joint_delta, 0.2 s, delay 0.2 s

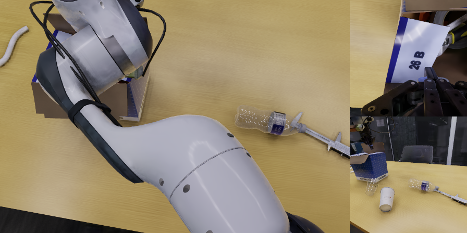R joints 22 27 21 -77 -20 115 39, 608 446 276, 25 6 -97, -15 99 2, 1. Camera 219 216 989, 33 7 -94, 21 -98 0

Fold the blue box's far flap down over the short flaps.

R507532483601475570491499
